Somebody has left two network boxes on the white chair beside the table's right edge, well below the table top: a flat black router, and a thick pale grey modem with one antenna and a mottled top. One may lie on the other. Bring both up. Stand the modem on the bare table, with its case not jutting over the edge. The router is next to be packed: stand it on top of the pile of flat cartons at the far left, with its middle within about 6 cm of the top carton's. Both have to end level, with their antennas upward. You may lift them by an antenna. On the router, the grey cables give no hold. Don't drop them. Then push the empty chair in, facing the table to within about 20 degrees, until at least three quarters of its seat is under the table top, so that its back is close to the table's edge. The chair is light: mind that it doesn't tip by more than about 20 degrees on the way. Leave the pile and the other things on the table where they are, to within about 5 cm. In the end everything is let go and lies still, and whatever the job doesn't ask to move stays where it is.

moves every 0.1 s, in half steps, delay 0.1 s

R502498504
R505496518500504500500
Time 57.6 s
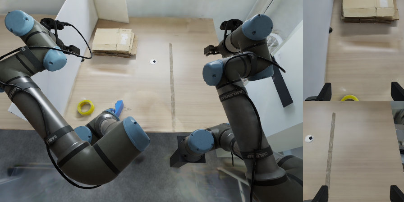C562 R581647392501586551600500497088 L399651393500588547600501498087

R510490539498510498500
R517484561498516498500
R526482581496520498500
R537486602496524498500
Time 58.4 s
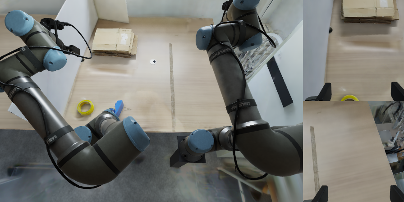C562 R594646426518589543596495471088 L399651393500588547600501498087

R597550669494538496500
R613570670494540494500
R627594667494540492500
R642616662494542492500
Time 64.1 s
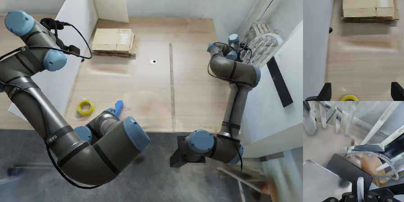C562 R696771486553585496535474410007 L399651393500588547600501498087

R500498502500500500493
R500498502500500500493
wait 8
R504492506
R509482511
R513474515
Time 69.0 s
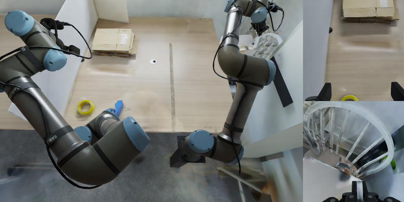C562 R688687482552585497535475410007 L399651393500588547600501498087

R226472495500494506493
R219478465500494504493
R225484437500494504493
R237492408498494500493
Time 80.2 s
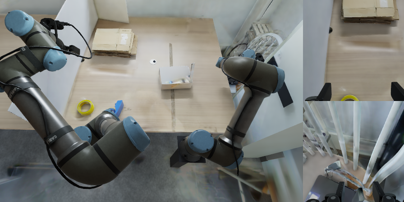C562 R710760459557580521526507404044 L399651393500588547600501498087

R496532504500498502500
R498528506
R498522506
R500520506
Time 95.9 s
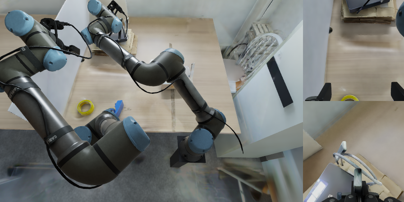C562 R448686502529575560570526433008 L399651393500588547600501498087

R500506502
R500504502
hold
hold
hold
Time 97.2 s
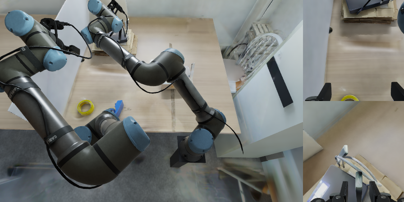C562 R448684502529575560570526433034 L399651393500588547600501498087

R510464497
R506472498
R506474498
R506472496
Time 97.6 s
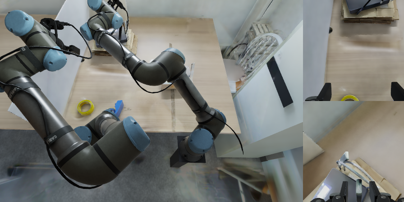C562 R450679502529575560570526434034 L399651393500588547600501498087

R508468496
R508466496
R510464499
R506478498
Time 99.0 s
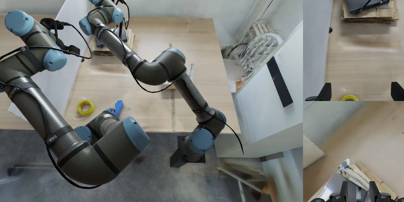C562 R453672502529575560570526433034 L399651393500588547600501498087

R712566616502528492500
R785590635501534488500
R704566589500524492500
R744578583498526492500
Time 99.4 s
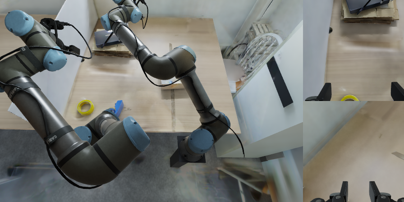C562 R497684524544572553557523421034 L399651393500588547600501498087

R818596577499534490500
R787578565499532490500
R810590537499534490500
R872606508497540488500
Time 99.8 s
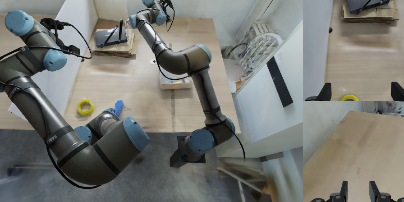C562 R540696534555570545545521413034 L399651393500588547600501498087

R834594504497534490500
R834594464495534490500
R875606418495540488500
R835592420495536490500
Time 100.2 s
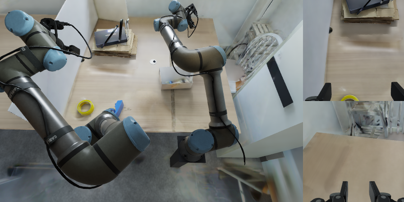C562 R602713532568567530526517405034 L399651393500588547600501498087

R811588386495534490500
R825594345492538492500
R788582357492534492500
R747576343492532494500
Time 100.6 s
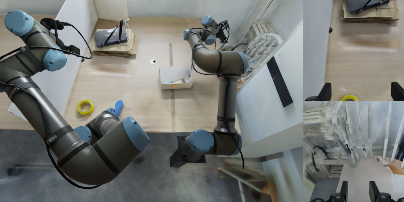C562 R673732504578563506499511401034 L399651393500588547600501498087

R740578317492532494500
R711566337492528496500
R662556348494522496500
R640552351494522496500
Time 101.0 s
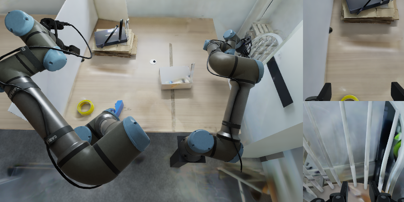C562 R704741480579561493485508401034 L399651393500588547600501498087

R660558324494526496500
R592536391494516498500
R539518452496506500500
R509508486
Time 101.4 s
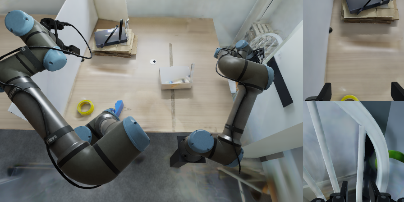C562 R726748456579559481473506404034 L399651393500588547600501498087

R500506498
R500506498
R500506498
R500506498
R500504498
hold
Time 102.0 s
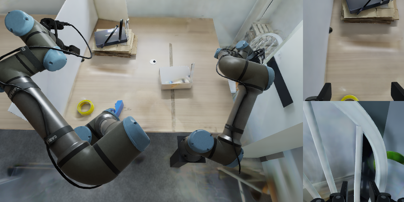C562 R726749455579559481473505404034 L399651393500588547600501498087

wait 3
R510506499500498496500
R520512495500498494500
R526516493498496494500
R524512493498498494500
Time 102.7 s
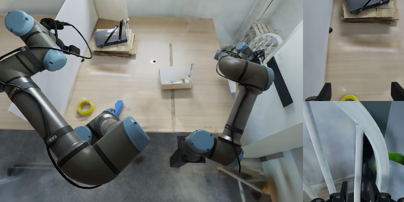C562 R729751454580557482474505404034 L399651393500588547600501498087

R522506497500496494500
R520506497500498494500
R512504499
R510506499498500498494
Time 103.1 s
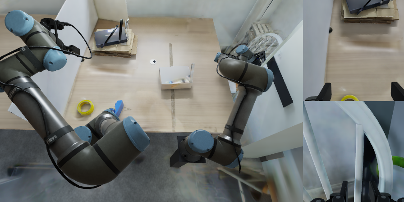C562 R732753454582554483476506403034 L399651393500588547600501498087

R512500501500498496494
R516502499500498496494
R514502499
R512504499500500498500
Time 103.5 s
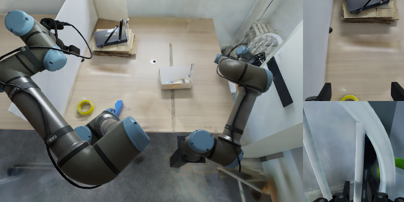C562 R734754453583553483477505403028 L399651393500588547600501498087

R510500501500498496500
R510500501
R508500500
R508504498
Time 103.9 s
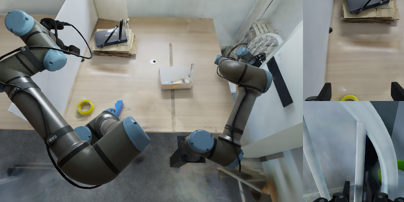C562 R736755452584551484478505403028 L399651393500588547600501498087

R508500500500500498500
R508500500
R506498502500500496500
R506498502
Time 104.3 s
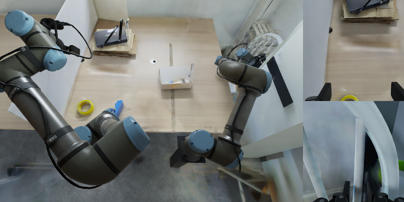C562 R737756452585551484478505403028 L399651393500588547600501498087

R506498502
R506498502
R506498500500498498500
R506498500
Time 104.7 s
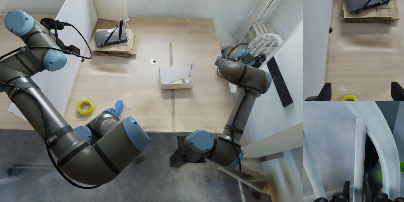C562 R738756452585550484478505403028 L399651393500588547600501498087

R506500500
hold
R504500502
R504496502
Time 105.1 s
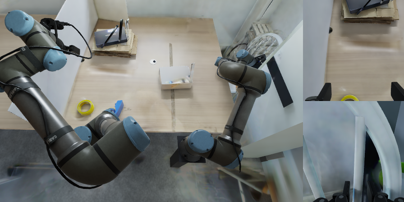C562 R739757452586549484479505402028 L399651393500588547600501498087

R506498502
R504498502
R502498502
R502496502
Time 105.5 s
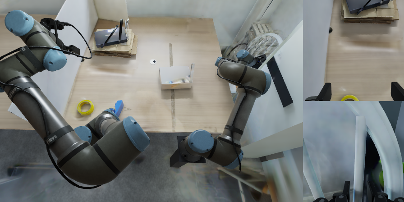C562 R739757452586549484479505402028 L399651393500588547600501498087

R502496502
R500496502
hold
R500498502500500500472
R500498502500500500472
R500498502502500500474
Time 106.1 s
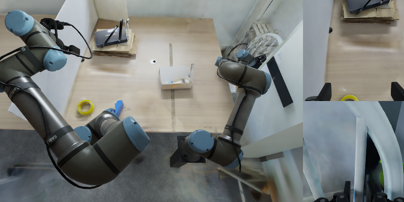C562 R739757452586549484479505402020 L399651393500588547600501498087

R500498500502500500487
R500498500502500500487
R500498500500500500487
hold
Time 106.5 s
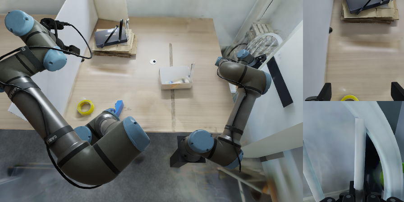C562 R739757452585550484479506402013 L399651393500588547600501498087

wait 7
R500498504
R500494506
R499492512500498500490
R497492516
R497494520500496502490
R497498520
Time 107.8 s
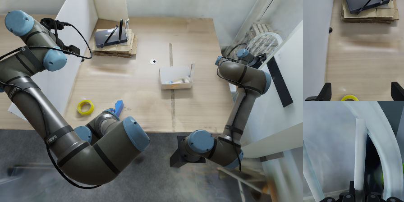C562 R739755454586550485480506402013 L399651393500588547600501498087

R497502524502496504490
R495502528
R494504532502496506490
R492506532500496506490
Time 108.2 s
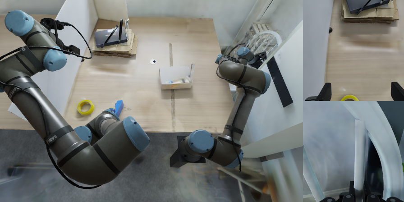C562 R739755458585551487481506402013 L399651393500588547600501498087

R492506534500496506490
R490506534502496504490
R493506526
R493506524502496504490
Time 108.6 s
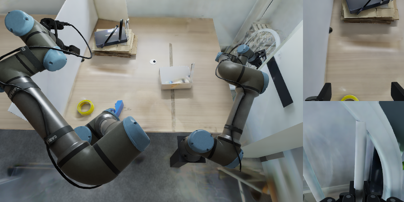C562 R737755464583554489484506402013 L399651393500588547600501498087

R493506528
R490506530500496504490
R488506529500496504490
R488506529500496506490
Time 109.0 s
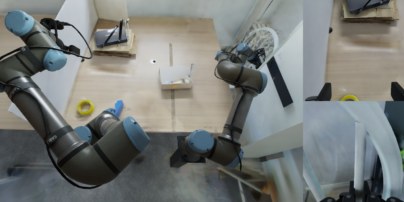C562 R736755467583556491485506401013 L399651393500588547600501498087

R491504528
R489506527502498504490
R489506525502496504490
R489504525
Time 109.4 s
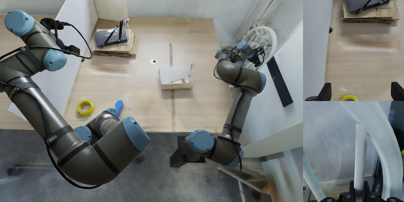C562 R735755472581558492486506401013 L399651393500588547600501498087

R487506527500496504490
R485506527500498504490
R485506525
R483506525500498504490
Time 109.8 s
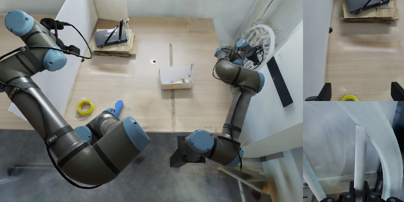C562 R732755477580560494488506401013 L399651393500588547600501498087

R483504525500498504490
R485504523
R481506523502498504490
R481506523502498506490
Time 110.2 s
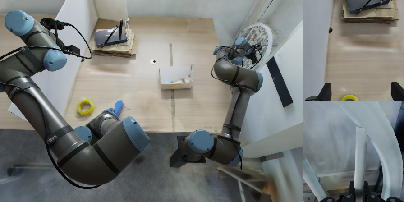C562 R730755480579561494489505401013 L399651393500588547600501498087

R481506521
R481504521
R479506521500500504490
R479506521
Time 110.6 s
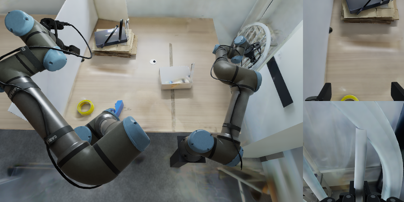C562 R726755484577563495489505401013 L399651393500588547600501498087

R477506519502500504490
R475506517502500504490
R475504517
R473502519500498506490
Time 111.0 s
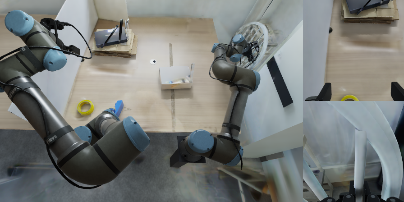C562 R723756486575566495489506401013 L399651393500588547600501498087

R500500500500500500490
R500500500
R512500493
R508500494
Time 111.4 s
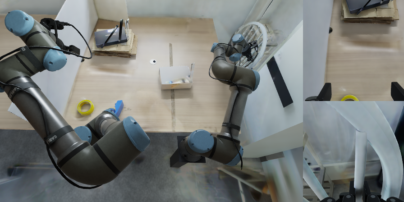C562 R723756486575566495489505401013 L399651393500588547600501498087

R504500498
R496500504
R489498509
R485498511
R483498513
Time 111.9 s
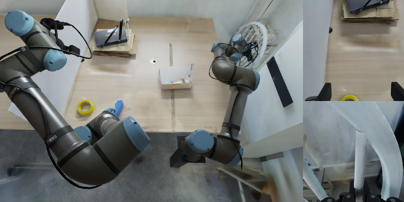C562 R722756487575565495489505401013 L399651393500588547600501498087

R481502513
R479502513500500504490
R475502515
R473502515502500506490
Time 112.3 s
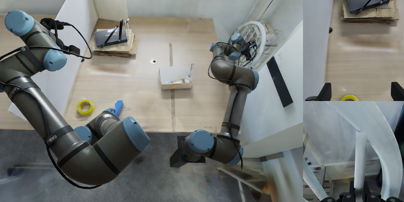C562 R719756488575566495488505401013 L399651393500588547600501498087

R469500514
R467500512502500506490
R465500512500502506490
R463500512500502506490
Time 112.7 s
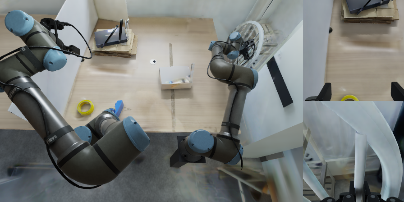C562 R715756490573568495488505401013 L399651393500588547600501498087

R471498510
R472500508502502504490
R470502506
R470502508
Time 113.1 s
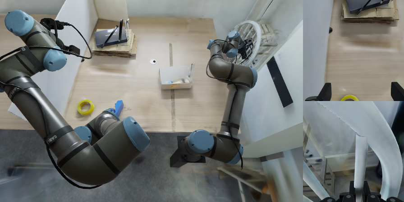C562 R710756491571570494486505401013 L399651393500588547600501498087

R470500508500502504490
R470500506500504506490
R470500506502502506490
R466500508502502506490
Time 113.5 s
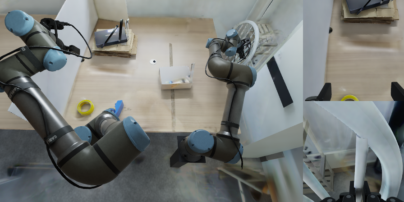C562 R706756492570571492484505401013 L399651393500588547600501498087

R466500504
R470502504500504504490
R468500504502502504490
R468500502502504506490
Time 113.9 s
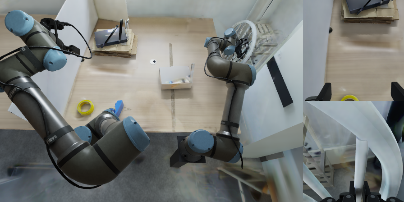C562 R700756492568573491482505402013 L399651393500588547600501498087

R468502502502502506490
R468502504500504504490
R468502502500504504490
R470502502
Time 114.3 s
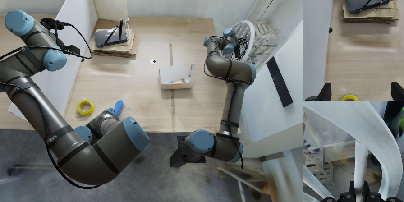C562 R695756492566575490479505402013 L399651393500588547600501498087

R470502502502502506490
R468502500502504506490
R468502500502504506490
R468502500500504504490
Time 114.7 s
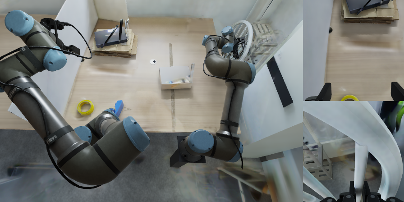C562 R691756492564577489477505403013 L399651393500588547600501498087

R468502498500504504490
R468502498500504504490
R466502500502504506490
R466502498502506506490
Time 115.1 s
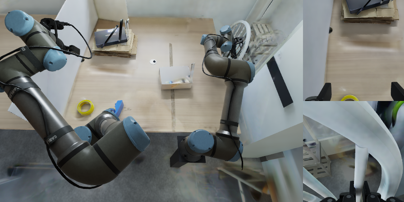C562 R687756492562578488475505403013 L399651393500588547600501498087

R468502498502504506490
R468502498500504504490
R466502498500504504490
R470502500500504504490
